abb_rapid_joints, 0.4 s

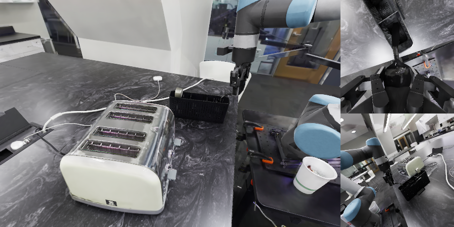R joints -205 -114 126 -95 -90 -1, 307 5 182, -12 5 -99, -40 -92 0, 50. Camera 396 632 462, 23 -79 -57, -95 -30 3
MoveAbsJ [-204.6,-114.0,126.0,-94.6,-90.4,-1.2], vmax, fine, tool0;
g_MoveTo 49.9;

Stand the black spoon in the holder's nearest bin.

MoveAbsJ [-205.0,-116.8,132.4,-102.5,-90.1,-1.7], vmax, fine, tool0;
g_MoveTo 84.8;
